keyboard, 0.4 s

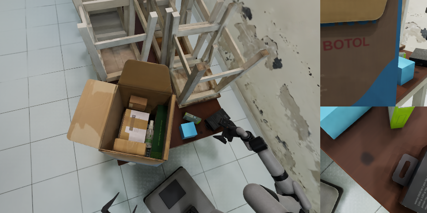R 433 928 243, -50 82 27, 47 -1 88, 89. L -67 805 -107, 51 -10 85, 86 -1 -52, 89. Base. Camera 1068, 9 92 38, 100 -9 0

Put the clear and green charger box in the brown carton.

R> x1 B 20 -6 1.3
